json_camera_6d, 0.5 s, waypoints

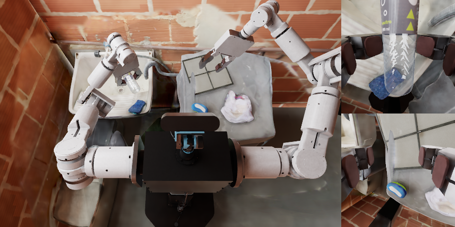R 229 -272 1223, -39 35 85, 92 13 37, 101. L -260 -210 1335, -4 26 97, 88 -46 16, 32. Camera 1152, -1 -47 -88
{"right": {"position": [0.229, -0.272, 1.223], "rotation": [-0.017, -0.928, 0.372, 0.919, 0.132, 0.372], "gripper": 0.101}, "left": {"position": [-0.260, -0.210, 1.335], "rotation": [-0.481, -0.852, 0.207, 0.876, -0.455, 0.161], "gripper": 0.032}}

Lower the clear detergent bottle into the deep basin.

{"right": {"position": [0.229, -0.272, 1.223], "rotation": [-0.017, -0.928, 0.372, 0.919, 0.132, 0.372], "gripper": 0.101}, "left": {"position": [-0.273, -0.286, 1.441], "rotation": [-0.680, -0.710, 0.181, 0.732, -0.671, 0.117], "gripper": 0.021}}
